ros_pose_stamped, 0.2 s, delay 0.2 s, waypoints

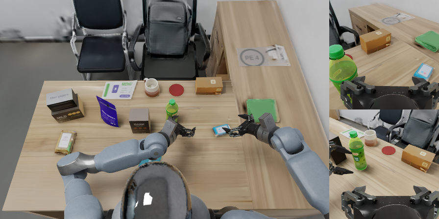R 456 -315 215, 59 46 -66, 61 -79 0, 103. L 495 -122 144, 65 -50 -58, -61 -79 0, 103. Camera -41 -21 1197, 50 1 -87, 0 -100 -1
right_pose: {position: {x: 0.4563, y: -0.3148, z: 0.2147}, orientation: {x: -0.863, y: -0.294, z: -0.388, w: 0.133}}
right_gripper: {position: 0.1027}
left_pose: {position: {x: 0.4948, y: -0.1224, z: 0.1444}, orientation: {x: 0.841, y: -0.287, z: 0.434, w: 0.146}}
left_gripper: {position: 0.1026}

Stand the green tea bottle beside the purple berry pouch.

right_pose: {position: {x: 0.4564, y: -0.3148, z: 0.2146}, orientation: {x: -0.863, y: -0.294, z: -0.388, w: 0.133}}
right_gripper: {position: 0.1029}
left_pose: {position: {x: 0.4866, y: -0.0710, z: 0.1671}, orientation: {x: 0.865, y: -0.193, z: 0.452, w: 0.101}}
left_gripper: {position: 0.1032}
